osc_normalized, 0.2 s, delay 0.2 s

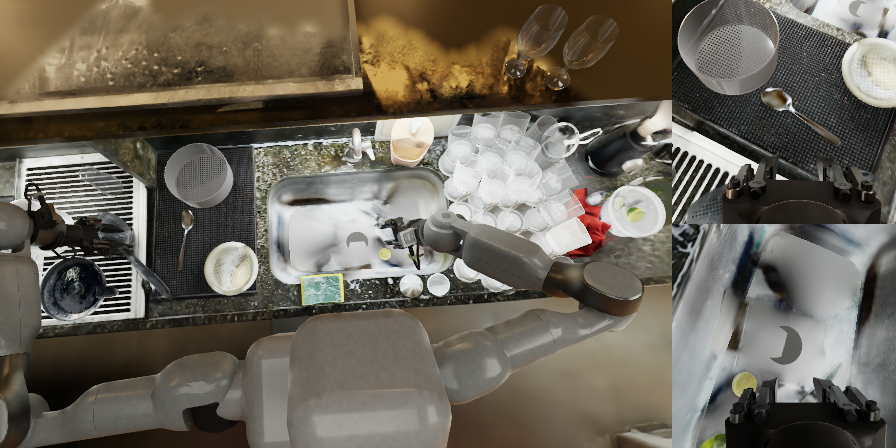R 358 -186 147, 18 35 -92, 93 25 28, 43. L 356 521 366, 11 -37 -92, -90 -43 7, 45. Camera 111 -14 1377, 23 -2 -97, -8 -100 0

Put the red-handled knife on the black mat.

[0.052, -0.170, -0.101, 0.001, 0.116, -0.374, 0.03, 0.000, 0.000, 0.000, 0.000, 0.000, 0.000, 0.00]
